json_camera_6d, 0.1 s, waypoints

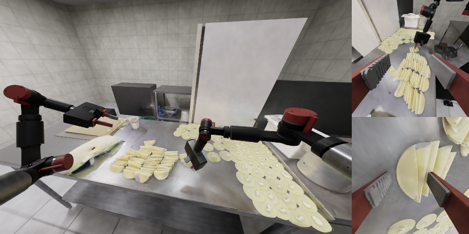R 91 288 627, -11 71 70, -38 -68 62, 56. L -328 22 512, 89 32 31, 12 49 -86, 60. Base. Camera 583, 0 -87 -50
{"right": {"position": [0.091, 0.288, 0.627], "rotation": [-0.916, 0.199, -0.348, -0.385, -0.680, 0.624], "gripper": 0.056}, "left": {"position": [-0.328, 0.022, 0.512], "rotation": [0.431, -0.810, -0.398, 0.123, 0.490, -0.863], "gripper": 0.060}, "base": [0.000, 0.000, 0.000]}

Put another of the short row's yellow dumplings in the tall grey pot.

{"right": {"position": [0.097, 0.296, 0.622], "rotation": [-0.915, 0.205, -0.348, -0.396, -0.626, 0.671], "gripper": 0.056}, "left": {"position": [-0.329, 0.021, 0.512], "rotation": [0.430, -0.812, -0.395, 0.128, 0.487, -0.864], "gripper": 0.060}, "base": [0.000, 0.000, 0.000]}
